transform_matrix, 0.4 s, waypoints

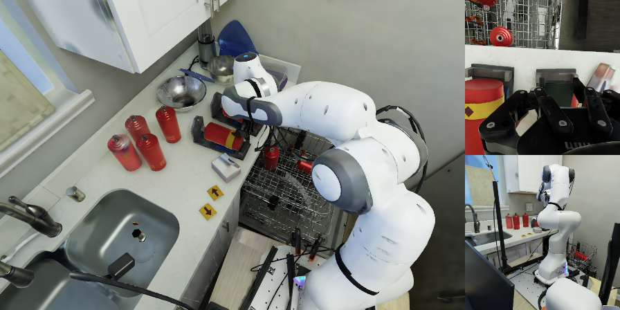R 467 -395 124, -10 2 -99, -4 100 2, 46. Camera 249 197 878, 25 -50 -83, -89 -45 0
matrix: -0.994 -0.042 -0.104 0.467 -0.044 0.999 0.015 -0.395 0.104 0.020 -0.994 0.124; gripper: 0.046

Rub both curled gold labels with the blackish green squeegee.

matrix: -0.995 -0.043 -0.095 0.472 -0.044 0.999 0.005 -0.403 0.094 0.009 -0.995 0.116; gripper: 0.030
